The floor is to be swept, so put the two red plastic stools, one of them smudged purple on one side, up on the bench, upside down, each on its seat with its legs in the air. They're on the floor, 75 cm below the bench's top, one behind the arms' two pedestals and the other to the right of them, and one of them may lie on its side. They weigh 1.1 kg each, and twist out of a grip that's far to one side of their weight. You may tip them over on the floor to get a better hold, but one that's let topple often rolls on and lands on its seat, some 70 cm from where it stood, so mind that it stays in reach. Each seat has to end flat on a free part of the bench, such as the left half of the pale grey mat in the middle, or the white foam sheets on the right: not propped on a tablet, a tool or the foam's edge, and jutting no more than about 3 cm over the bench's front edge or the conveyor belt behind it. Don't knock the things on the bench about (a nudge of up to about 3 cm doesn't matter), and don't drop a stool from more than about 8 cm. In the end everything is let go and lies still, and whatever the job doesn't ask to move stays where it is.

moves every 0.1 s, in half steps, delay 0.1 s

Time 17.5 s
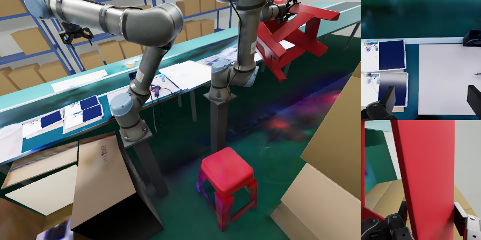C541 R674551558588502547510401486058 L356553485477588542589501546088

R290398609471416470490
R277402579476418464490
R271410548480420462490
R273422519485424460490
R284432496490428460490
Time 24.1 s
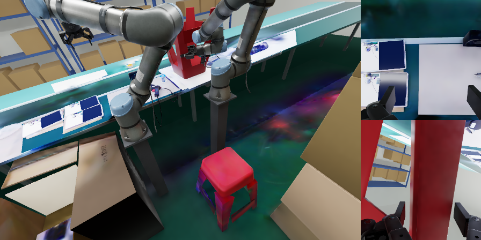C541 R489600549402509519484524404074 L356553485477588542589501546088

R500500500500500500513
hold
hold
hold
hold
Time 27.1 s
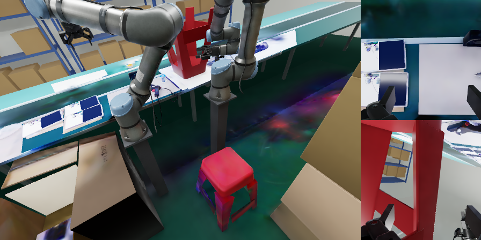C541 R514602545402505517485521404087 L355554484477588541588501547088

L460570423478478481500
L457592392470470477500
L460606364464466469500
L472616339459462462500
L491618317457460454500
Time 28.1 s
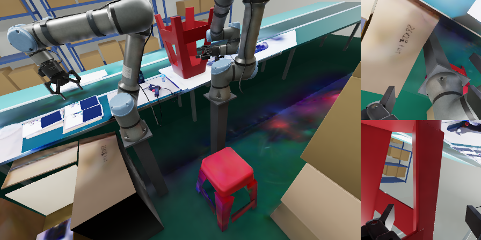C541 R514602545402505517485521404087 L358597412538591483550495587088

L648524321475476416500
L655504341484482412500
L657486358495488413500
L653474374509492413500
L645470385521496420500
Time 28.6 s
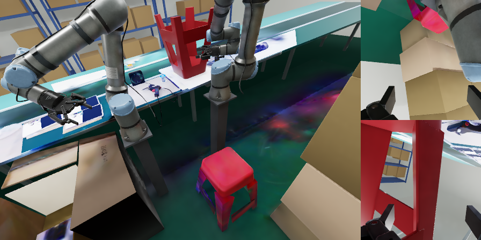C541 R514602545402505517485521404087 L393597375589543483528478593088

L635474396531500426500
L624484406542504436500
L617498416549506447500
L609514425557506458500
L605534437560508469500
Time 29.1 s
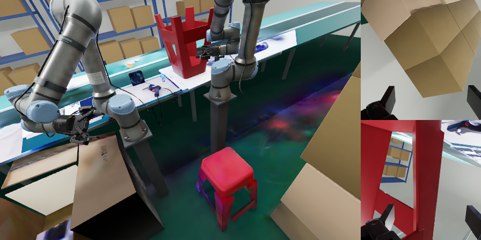C541 R514602545402505517485521404087 L422595354599501487511439578088

L599552449562506482500
L593566464561506492500
L584576480559504500500
L575582496555502507500
L564584508549500511500
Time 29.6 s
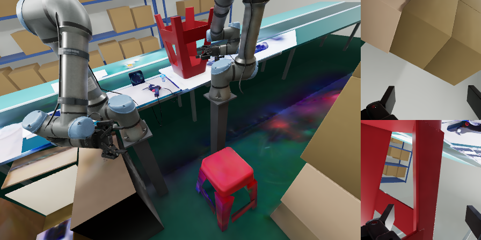C541 R514602545402505517485521404087 L442609346598502482509409541088

L553580515541498516500
L541570520535498515500
L531558522528496515500
L522544519519498511500
L513528514512498507500
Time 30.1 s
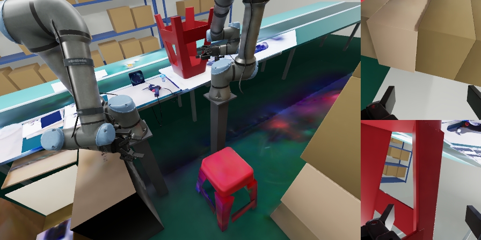C541 R514602545402505517485521404087 L451624350598517486519403516088

L506512506505500503500
hold
hold
hold
hold
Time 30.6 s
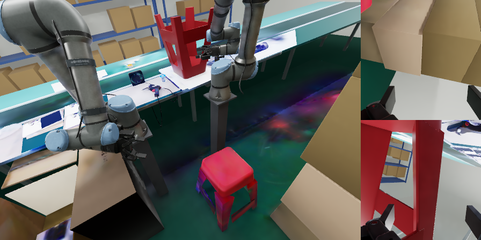C541 R514602545402505517485521404087 L452626351597519487520403514088

L503508499502500501500
L514530496510498503500
L528562490520496509500
L544596490531496515500
L557624492537496520500
L567650502541496525500
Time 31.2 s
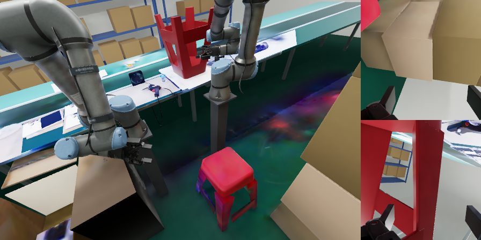C541 R514602545402505517485521404087 L459641349596528493528404499088

L572668514544498528500
L572680526544500533500
L565686540543502537500
L554688552538504539500
L541682559533506539500
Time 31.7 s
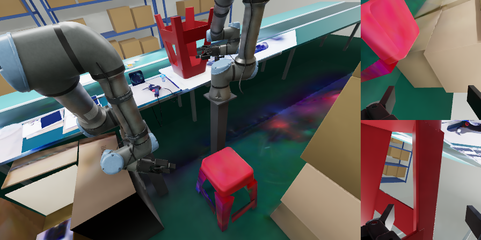C541 R514602545402505517485521404087 L474681356585552506551420469088

L525672564526508537500
L510656560522508535500
L498636554515510531500
L489614544512510525500
L484590537507510520500
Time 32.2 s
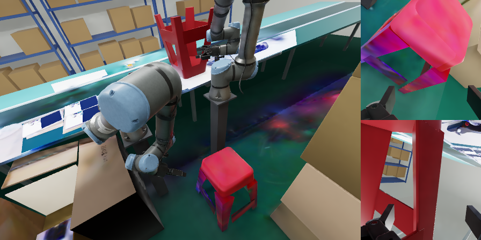C541 R514602545402505517485521404087 L477715369570571511566442453088

L484564525504506514500
L490538515501504510500
L494516506
L499506502
hold
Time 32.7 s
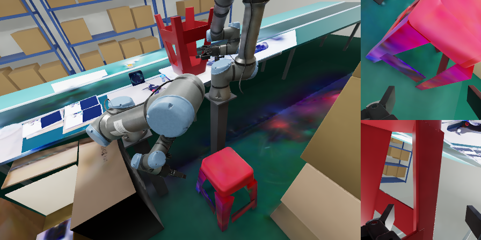C541 R514602545402505517485521404087 L475724372565575510569447450088

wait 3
L511512492498502499500
L538540473494508494500
L576580448488518489500
L606614431483526481500
L625632425483534473500
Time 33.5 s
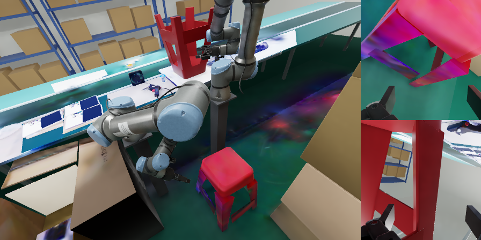C541 R514602545402505517485521404087 L486736364570572499561440448088

L627636430486538463500
L615630444493540455500
L590618460497540451500
L561600472505538450500
L534578480510532453500
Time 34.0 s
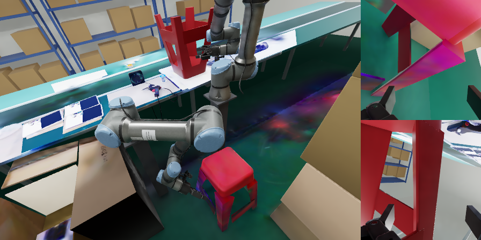C541 R514602545402505517485521404087 L510764352585544471518423439088

L514556487511524463500
L502534492509514475500
L501516498504506489500
hold
hold
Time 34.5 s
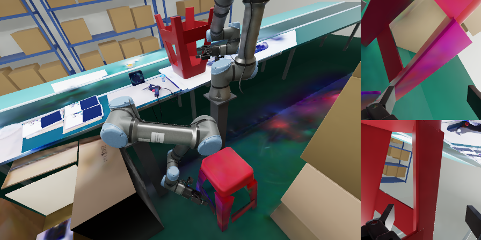C541 R514602545402505517485521404087 L512772350588530463497425434088

hold
hold
L507502499502502496500
L521510495508510481500
L538522493518520462500
L547534494531528444500
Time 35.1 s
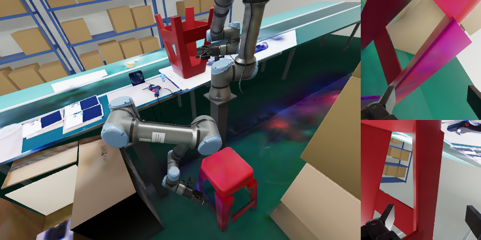C541 R514602545402505517485521404087 L515774349589522459486429431088

L543540496542528436500
L528544499549526431500
L513544500549524436500
L503540504543518446500
L499528502528512465500
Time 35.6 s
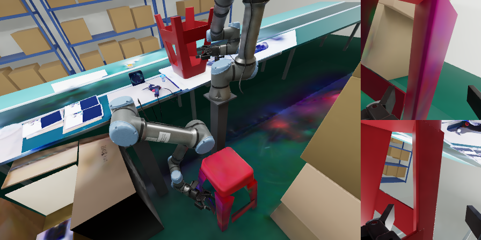C541 R514602545402505517485521404087 L522783349583496444445474421088

L497514501514504483500
L498504499
hold
hold
hold
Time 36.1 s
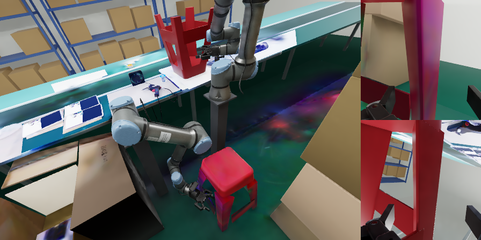C541 R514602545402505517485521404087 L521785349581493442442484420088

hold
L510498494
L519498490500498500500
L527496485
L528496486500496500500
L529496484
L531496485500496500500
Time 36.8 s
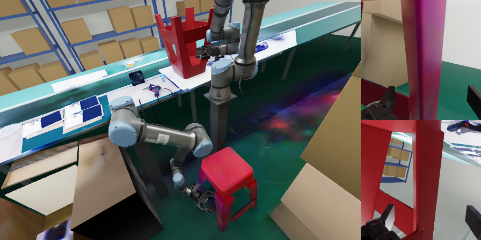C541 R514602545402505517485521404087 L525785346582493444444483419088

L531494485500496500500
L529494484
L529496484500496500500
L529496484
L531496485500496500500
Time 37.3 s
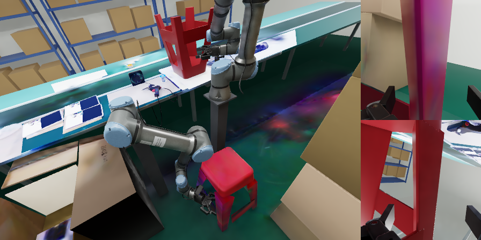C541 R514602545402505517485521404087 L531784342584493446446483418088

L531496485500496500500
L527496488
L522496489501496498500
L517496493
L515496494
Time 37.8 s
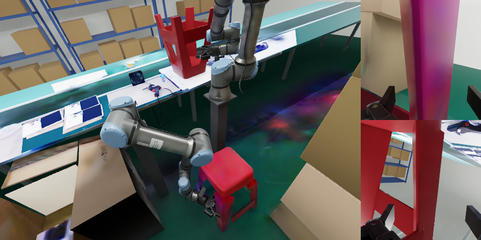C541 R514602545402505517485521404087 L536784340586493449448484416088

L512496495
L512496495
L509498496500500500460
L509496500500500500460
L506496501500498500460
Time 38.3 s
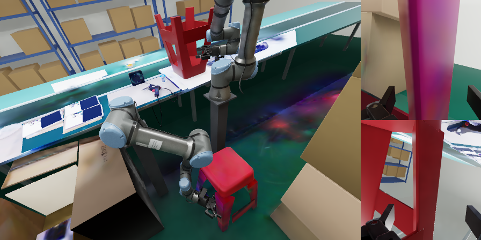C541 R514602545402505517485521404087 L537784339586494449448483416072

L506496501498500499460
L503498499498500499460
L503498499498500499460
L500498500500500500460
hold
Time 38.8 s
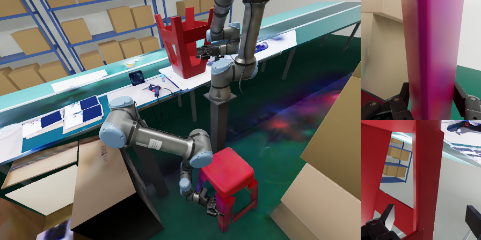C541 R514602545402505517485521404087 L538783339586493449449483416056

hold
hold
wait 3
L503488499503500499490
L503478499505500498490
L500470500506500497490
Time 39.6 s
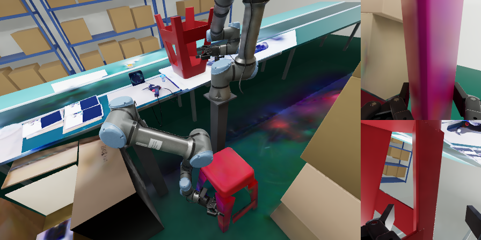C541 R514602545402505517485521404087 L538782339586494449449484416056

L498470499
L498470499505500498490
L500468500505500498490
L500468500507500499490
L500468500505500498490
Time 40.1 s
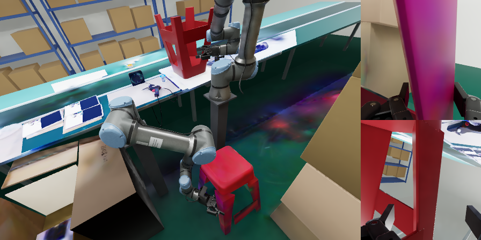C541 R514602545402505517485521404087 L538775339586495449448488415057

L500470500506500497490
L500470500506500497490
L500480500
L501490503
hold
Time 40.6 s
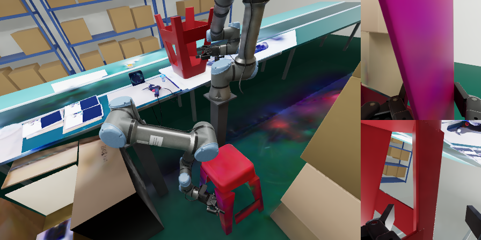C541 R514602545402505517485521404087 L538770339585495448448491415058

hold
hold
hold
L503488499496498503490
L512458502489494512490
L523414504479486522490
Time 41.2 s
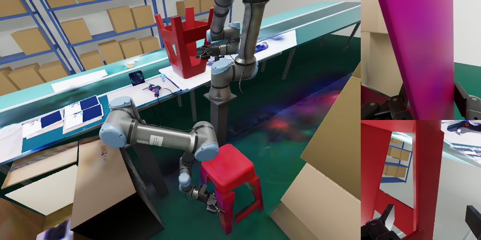C541 R514602545402505517485521404087 L538767339586496450450488414058

L526374507469480531490
L512350507465476535490
L494342511465474535490
L477352513469476531490
L469378515475478525490
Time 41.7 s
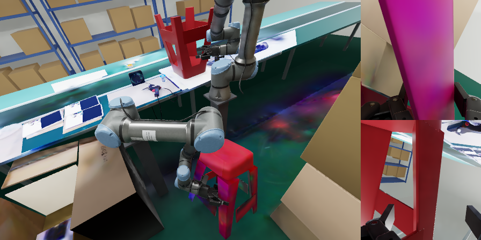C541 R514602545402505517485521404087 L540736341593509466473456414058

L473420512482486515490
L486464504492494507490
L497492501
hold
hold
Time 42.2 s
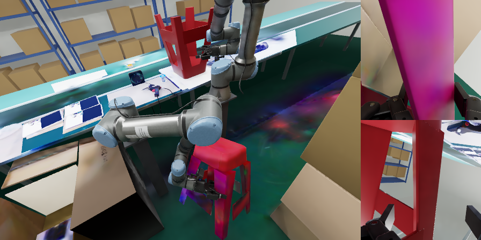C541 R514602545402505517485521404087 L536726343595513470481448417058

hold
L503494499
L510480499495496502490
L517458498487494502490
L525436496480490503490
L531414494474488502490
L533394493469484503490
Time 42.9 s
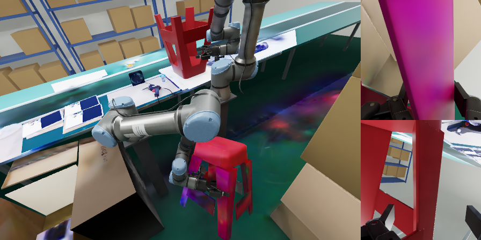C541 R514602545402505517485521404087 L541716342596511474486440422058

L529374493461482504490
L522356494455482503490
L513344493452480501490
L501334498447480501490
L484326500444478499490
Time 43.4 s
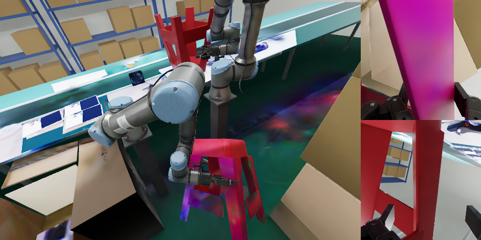C541 R514602545402505517485521404087 L546683341599506486497416446058

L467324510439478499490
L451324514437478495490
L436330525435480494490
L421336532434480491490
L409350541434480491490
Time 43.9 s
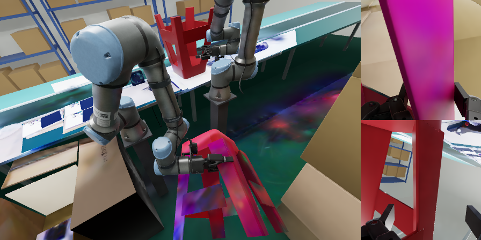C541 R514602545402505517485521404087 L534644346600499502499400493058

L400362550435482490490
L396380557436484488490
L394394565439484487490
L396412569440484488490
L401426569445486488490
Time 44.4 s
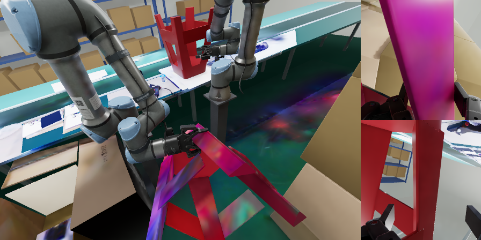C541 R514602545402505517485521404087 L511616359598495518488409541057

L409442566450488487490
L418456562457490488460
L431470556463492489460
L443478546468494492460
L458486534478496495460
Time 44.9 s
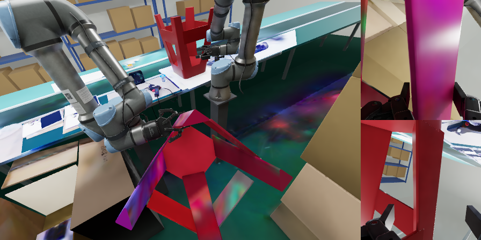C541 R514602545402505517485521404087 L494607372596494527477428565054

L475492521486496497490
L491498509495498497490
hold
hold
hold
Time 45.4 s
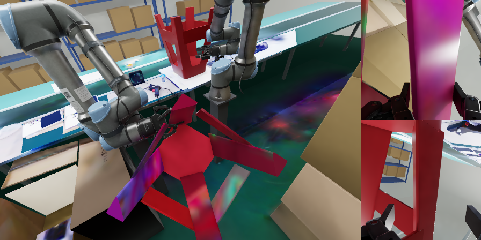C541 R514602545402505517485521404087 L490605375595493529474434570054

hold
L498498495499502502490
L495490479497506501490
L490478456496514500490
L482464433493520496490
L470454413490526497490
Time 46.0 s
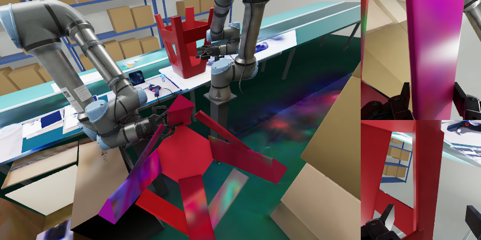C541 R514602545402505517485521404087 L488602369597494523479435573054

L456442396489532496490
L440432385486538497490
L420420379485542499490
L401410377482544499490
L381402385483548502490
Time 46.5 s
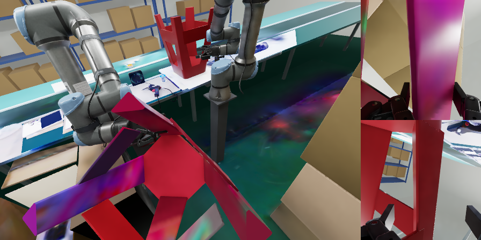C541 R514602545402505517485521404087 L474587343600494494501443582054

L362394397481550501490
L346388416482552504490
L334386437481552506490
L331384460482554508490
L333382484482554508490
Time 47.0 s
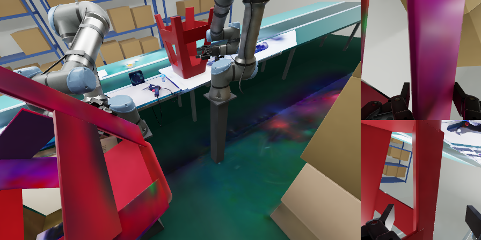C541 R514602545402505517485521404087 L443565326591493460533454583054

L341384507484552509490
L351388526484550512490
L368394542488548514490
L387402552489546512490
L407412558492540511490
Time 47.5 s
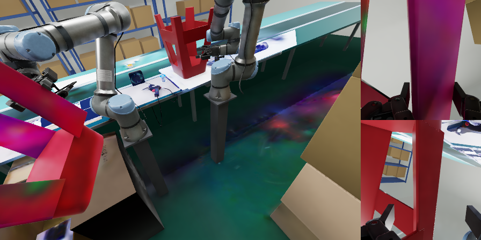C541 R514602545402505517485521404087 L406538331566494425570468564054

L425422557492536511490
L442432555494530511490
L461446547495526509490
L474460536496518507490
L486476522497512505490
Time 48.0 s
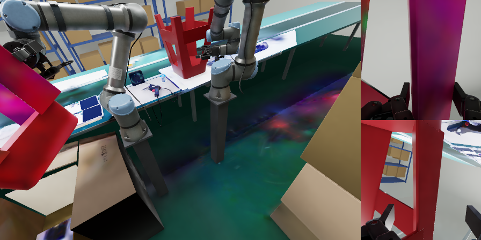C541 R514602545402505517485521404087 L394524342547494412585476547054

L494488511
L500496504
hold
hold
hold
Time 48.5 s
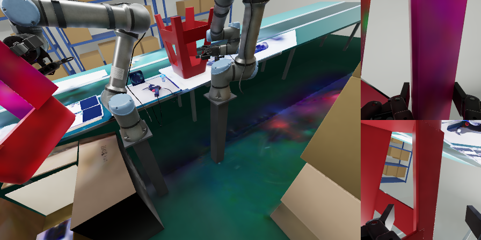C541 R514602545402505517485521404087 L393523344546494411586477546055

hold
L496498500
L483500502500506500490
L466504504500512500490
L445510509500522500490
L427516513500528500490
L411520522503534499490
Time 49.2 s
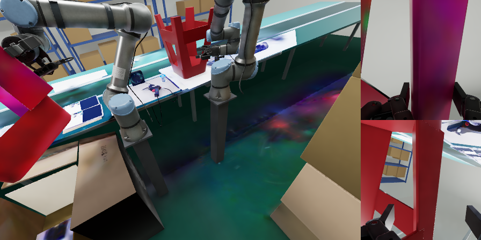C541 R514602545402505517485521404087 L384523345535494407591478536055

L396522532503538499490
L386524547503544499490
L378526561503550499490
L374530580503554499490
L374534597504556497490
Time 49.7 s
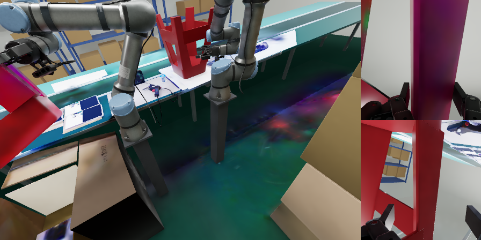C541 R514602545402505517485521404087 L359529356500496400597477501055

L376536619503560499490
L382538636504562497490
L396540653504564497490
L411540668504564497490
L428542682504564497490
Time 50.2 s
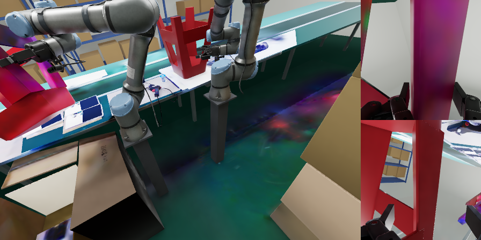C541 R514602545402505517485521404087 L333537388453499412586477455055

L446544690502564496490
L469544695503564495490
L489544695503562495490
L508542694503560495490
L527540684502556496490
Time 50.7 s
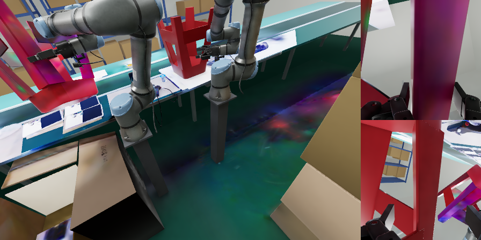C541 R514602545402505517485521404087 L327546432417503445553476419055

L544542674502554496490
L556540660500552496490
L563538644500548496490
L566534625500542496490
L566530604500536496490
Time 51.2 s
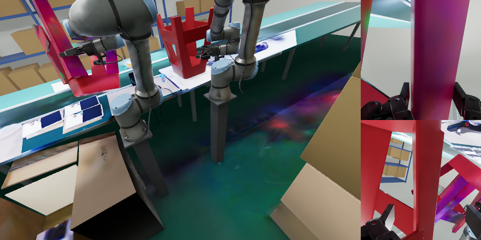C541 R514602545402505517485521404087 L339554468402506482516476404055

L562526586500532496490
L554520568499526497490
L541518550499518497490
L526512528499510497490
L510506510
